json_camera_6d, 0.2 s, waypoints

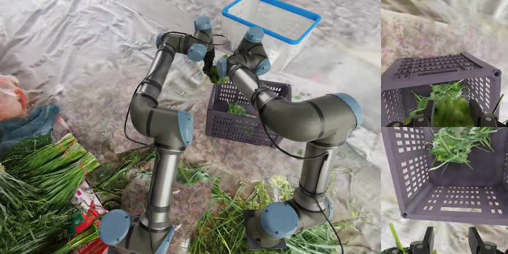R 221 -289 1179, -15 33 93, -29 89 -36, 45. L 108 -313 1191, 17 43 89, 28 -88 38, 44. Camera 1237, -1 -56 -83
{"right": {"position": [0.221, -0.289, 1.179], "rotation": [0.946, 0.321, 0.033, -0.288, 0.886, -0.363], "gripper": 0.045}, "left": {"position": [0.108, -0.313, 1.191], "rotation": [-0.945, -0.186, 0.268, 0.281, -0.883, 0.376], "gripper": 0.044}}

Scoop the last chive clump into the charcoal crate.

{"right": {"position": [0.246, -0.294, 1.162], "rotation": [0.956, 0.289, 0.055, -0.249, 0.895, -0.369], "gripper": 0.044}, "left": {"position": [0.136, -0.317, 1.172], "rotation": [-0.953, -0.158, 0.257, 0.249, -0.894, 0.372], "gripper": 0.044}}
